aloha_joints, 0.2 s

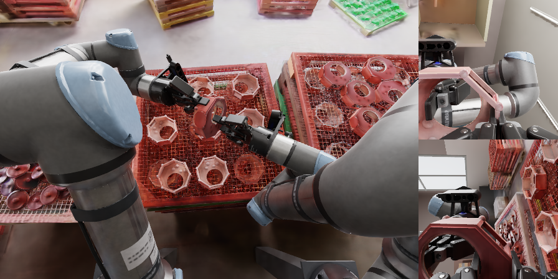R joints -50 -130 -136 77 110 88, 466 23 236, 50 85 -14, -8 -11 -99, 36. L joints -80 -135 -77 -174 44 109, 477 61 323, -47 -82 31, 16 27 95, 5. Camera 184 54 762, 39 -1 -92, -1 -100 1
[-1.388, -2.360, -1.340, -3.045, 0.762, 1.908, 0.06, -0.876, -2.266, -2.366, 1.340, 1.915, 1.528, 0.41]

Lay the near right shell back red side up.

[-1.377, -2.371, -1.327, -3.040, 0.772, 1.901, 0.32, -0.876, -2.266, -2.366, 1.344, 1.915, 1.524, 0.00]
